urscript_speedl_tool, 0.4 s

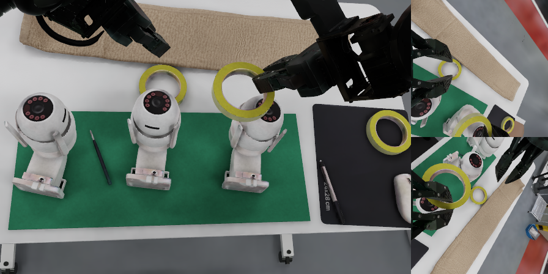R 189 619 354, -34 87 34, 75 3 66, 16. L 2 634 427, 41 86 31, 61 -1 -79, 33. Camera 851, 13 93 35, 99 -14 0

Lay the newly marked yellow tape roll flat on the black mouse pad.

speedl(in_tool([-0.089, 0.046, -0.069, 0.00, 0.00, 0.00]), a=5) # right
rq_move(255) # right
speedl(in_tool([-0.023, -0.013, 0.044, 0.02, 0.02, -0.02]), a=5) # left
rq_move(166) # left
